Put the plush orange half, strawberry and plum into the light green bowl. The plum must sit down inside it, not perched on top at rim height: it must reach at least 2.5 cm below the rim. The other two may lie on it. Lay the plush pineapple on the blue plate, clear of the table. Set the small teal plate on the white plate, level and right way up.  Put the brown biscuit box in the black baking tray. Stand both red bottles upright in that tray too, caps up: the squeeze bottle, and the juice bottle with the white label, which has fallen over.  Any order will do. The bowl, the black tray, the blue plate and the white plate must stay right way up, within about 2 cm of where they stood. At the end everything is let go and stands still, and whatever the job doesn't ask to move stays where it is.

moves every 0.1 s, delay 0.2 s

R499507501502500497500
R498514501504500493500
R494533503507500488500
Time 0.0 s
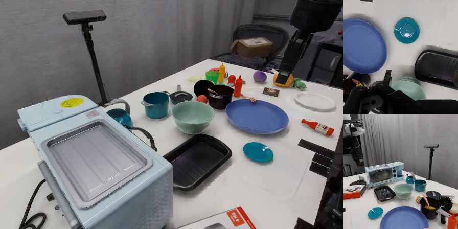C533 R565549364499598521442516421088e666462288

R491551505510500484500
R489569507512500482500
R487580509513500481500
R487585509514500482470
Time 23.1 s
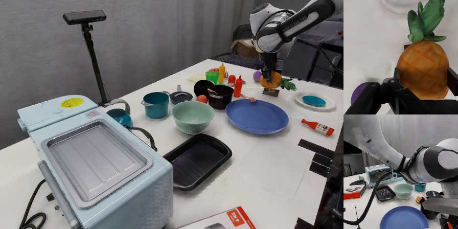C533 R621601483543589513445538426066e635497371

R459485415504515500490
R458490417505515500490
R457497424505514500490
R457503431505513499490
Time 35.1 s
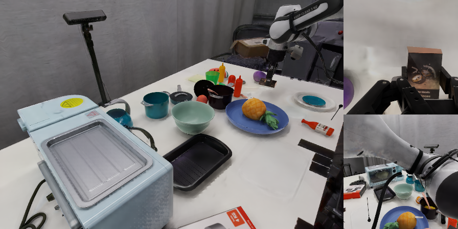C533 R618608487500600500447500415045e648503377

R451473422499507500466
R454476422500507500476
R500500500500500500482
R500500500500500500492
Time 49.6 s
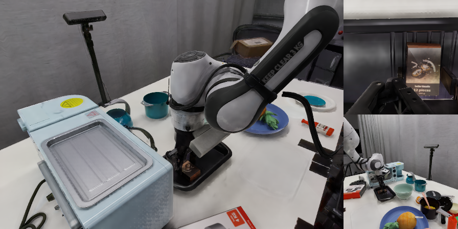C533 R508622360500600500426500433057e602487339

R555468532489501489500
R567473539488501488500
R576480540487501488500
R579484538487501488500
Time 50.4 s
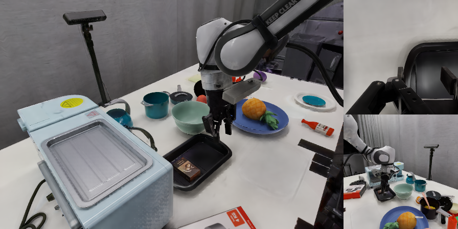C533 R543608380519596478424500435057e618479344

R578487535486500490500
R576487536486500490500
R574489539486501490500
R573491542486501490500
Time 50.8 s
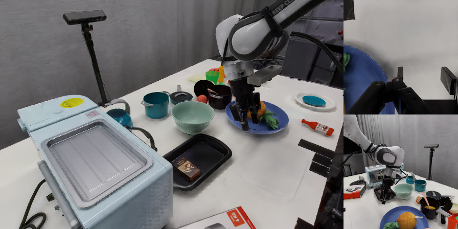C533 R569604390530589466424500435057e624477348

R572497546487500490500
R571504551487500489500
R570512554488500488500
R569517556488500487500
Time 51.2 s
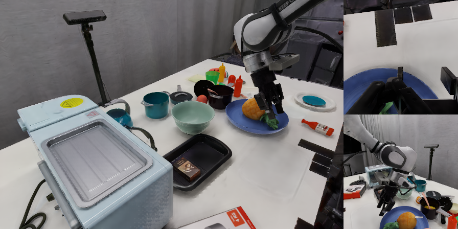C533 R594600400536581453423497436057e629479352

R566521556488500487500
R564523555488500487500
R555525547489500487500
R548526539490501488500
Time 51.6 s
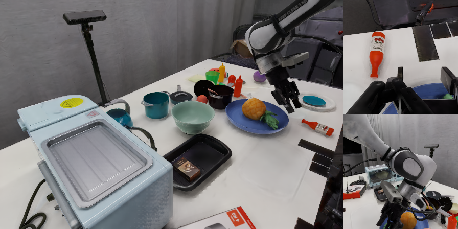C533 R617603412543571444422497437057e631487363

R533523524493500490500
R522520514495499492500
R511512509498499493500
R505505509499498495500
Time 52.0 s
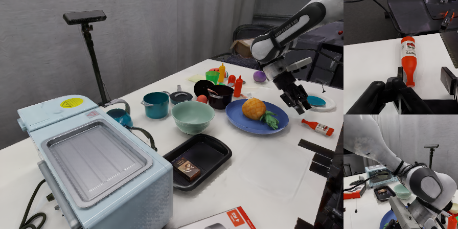C533 R631610419547561436421497439057e632499372

R502500511500498495500
R502499512501498495500
R502500511501498495500
R502501510500498496500
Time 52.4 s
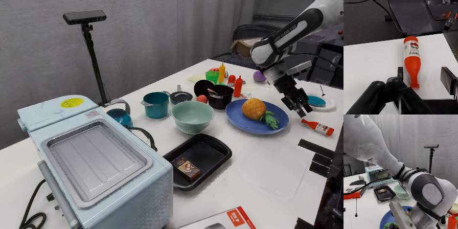C533 R633612419548559435421497439057e632501373

R501502509500499496500
R500503508
R500502506
R500501504
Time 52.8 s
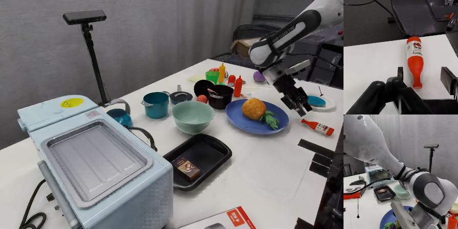C533 R633611421550558436422499437057e632503374

hold
hold
R500498499
R500499498
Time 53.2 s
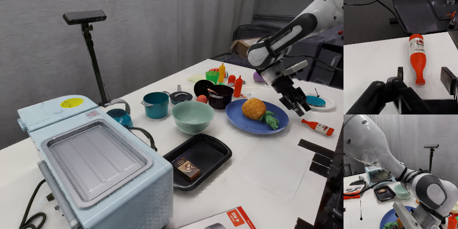C533 R633612422551557436422500437057e630505375

R500499498
R500499498
R500499498
R500499498
R500499498
R500499498
R500499498
R500499498
R500499498
R500499498
R500499498
R503502493
R506506488
R509510485501499501500
R511514484
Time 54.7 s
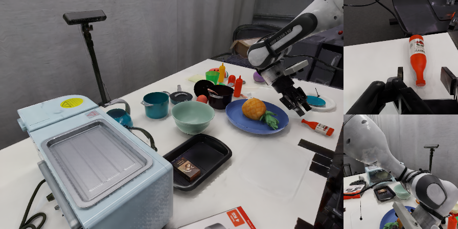C533 R634612421552556436422500438057e631505375

R514516484
R515515485
R516514487
R515514488
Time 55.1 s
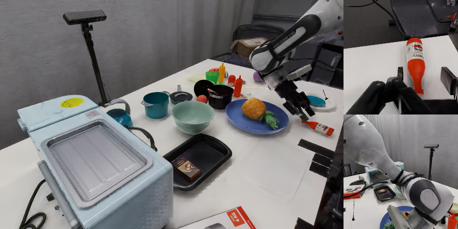C533 R636615416552556435422500437057e631502374

R514512491
R512511492
R511509495
R509508496
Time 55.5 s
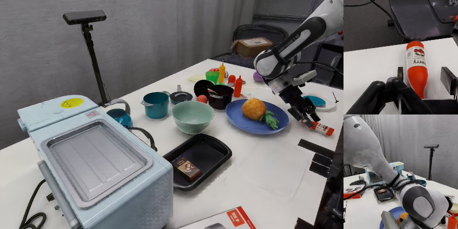C533 R639619412551556435422499438057e633500373

R507506499
R505505502
R504503504
R504503505
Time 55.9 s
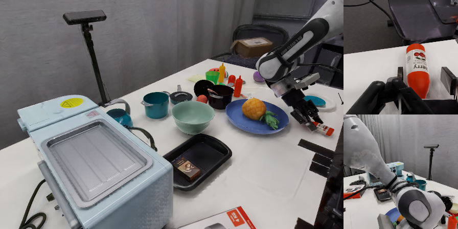C533 R641621409551556435422499438057e633499372

R504503505502499501460
R504503505502499501460
R503503504502499501460
R502502502501499501460
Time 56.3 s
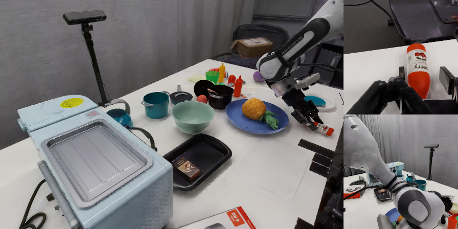C533 R641621409551557436422500437049e633499372

R501501501500500500465
R500500500500500500471
R499500500500500500471
R499500500500500500471
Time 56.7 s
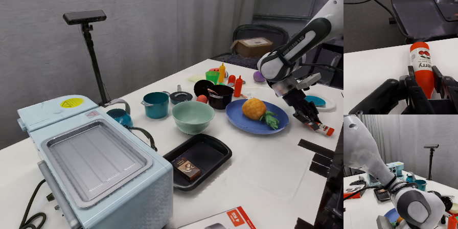C533 R642621410551558437422500437029e634498372

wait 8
R496490502501500502490
R493479504502499503490
R476469499506499510490
R460462493510498516490
R441463482513498523490
R430465473515497526490
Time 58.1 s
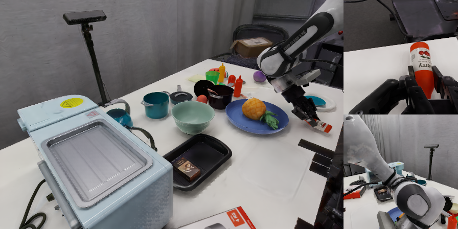C533 R638617412550562440423500436029e634494369

R426469467516497526490
R426473464516496526490
R426477464517496526490
R426479465517496526490
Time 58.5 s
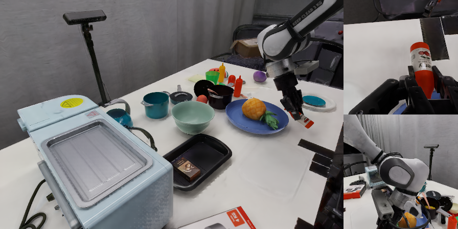C533 R616608408534582453426493433029e636479355

R426480467518495526490
R426480469519495526490
R425482471520494526490
R425483472520494525490
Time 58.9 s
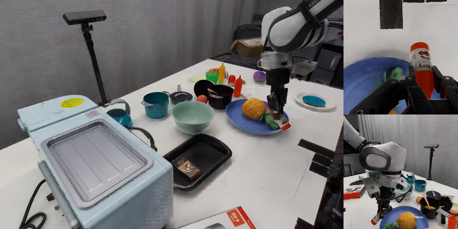C533 R590603400512595472431487428029e637469339

R425486473520493524490
R424489474520493524490
R425493476519493523490
R426498477519492521490
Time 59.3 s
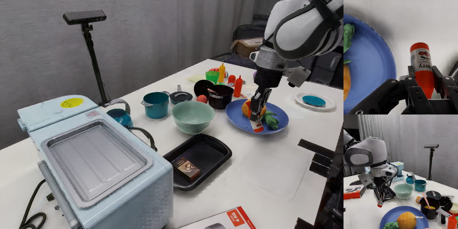C533 R565598392487599494439487422029e636464326

R431504481517493519490
R433510483516493517490
R440519488514493515490
R446526493512494514490
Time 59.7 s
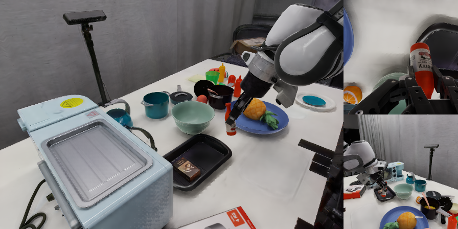C533 R543596385466593513447493415029e633464323

R458533499509496511490
R468538505508496508490
R477539511506497505490
R481538514504497503490
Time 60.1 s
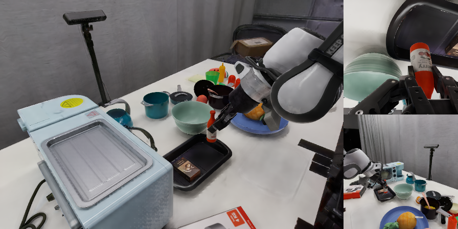C533 R529600380452585523452497412029e625469330

R484533515503498502490
R485528515
R487520513
R488514510
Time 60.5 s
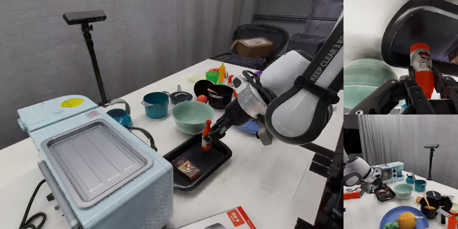C533 R526608380449582526454499411029e618475338

R490510509
R491508508
R492508508
R492508508
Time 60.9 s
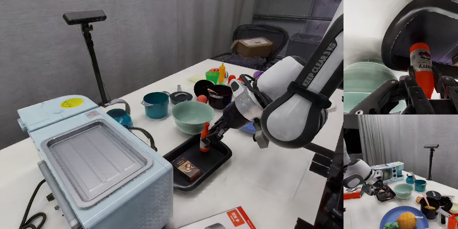C533 R525610381448581526454498411029e616477341

R493508507
R495507505
R497505503
R498502501
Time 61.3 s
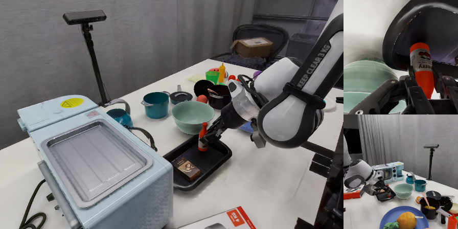C533 R524612383448581526454500411029e615479341

hold
R501497499
R501497499
R502498499
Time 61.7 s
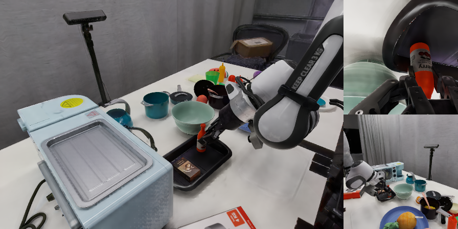C533 R523613384448581526455500411029e614480343

R502498499
R502498499
R502498499
R502498499
R502498499
R502498499
R502498499
R502498499
R502499498
R502499498
R502500498
R502500498
hold
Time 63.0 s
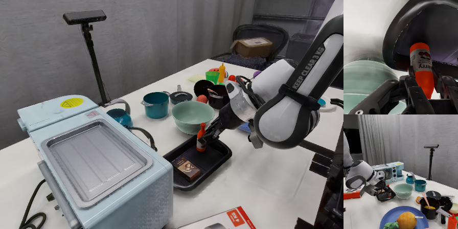C533 R523612384448581526455500411029e614480342

hold
hold
hold
hold
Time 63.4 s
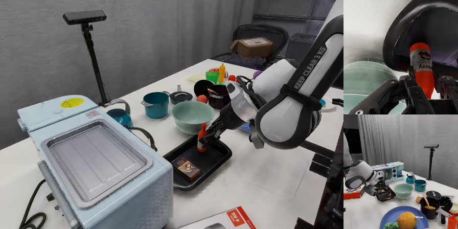C533 R523612383448581526455500411029e614479342

R499500500499500500525
R499500500499500500525
R499500500499500500525
R499500500500500500517
R499500500500500500508
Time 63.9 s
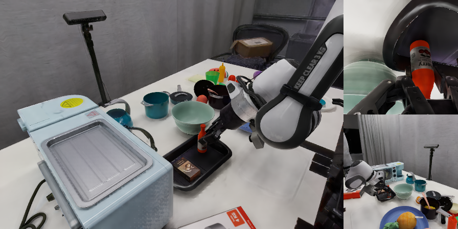C533 R523612383448581526455500411041e614479342

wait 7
R505492498
R511483495
R524469494500502499500
R537458494500504498500
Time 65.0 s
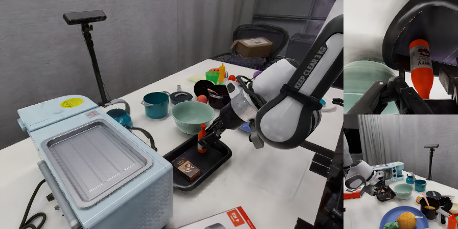C533 R523611383448581526455500411053e616478340

R551456509500507497500
R561459523501510496500
R567471542502512496516
R568481554502513496516
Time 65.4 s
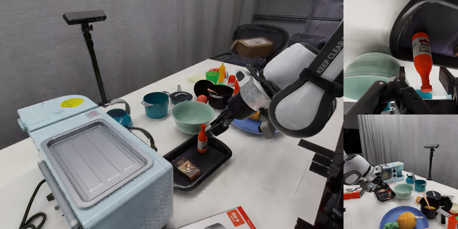C533 R530601384449581528451499413053e622472335

R563491561501513496529
R559497565501513497520
R553501568500513498515
R549502570500513499506
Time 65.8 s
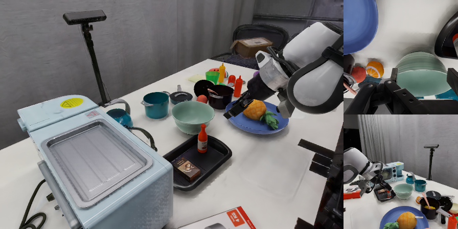C533 R549595400457583536440503420077e632466329

R544502573500513500500
R541504576500513501500
R538507578499513501500
R537510580499513501500
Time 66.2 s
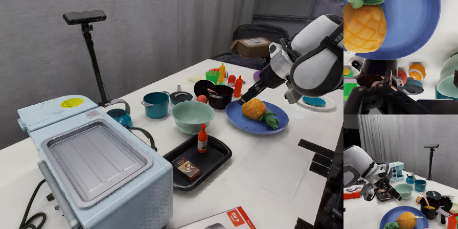C533 R567593420464583543429505430088e637466333

R537511581499512502500
R537512582499512502500
R538513583500512502500
R539514584500512502500
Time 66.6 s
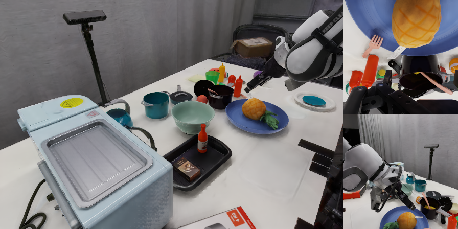C533 R580593441470583547419504441088e639469340

R538515584500512503500
R538515584501512503500
R540516585501512503500
R541517585501512503500
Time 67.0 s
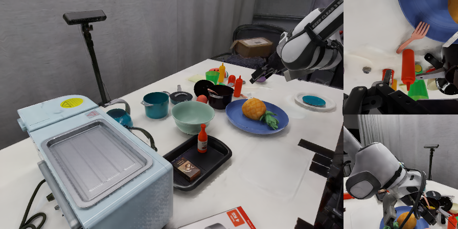C533 R594594463475583550412503452088e642474350

R541519585502511503500
R542520585503511503500
R543522585503511502500
R543523585504511502500
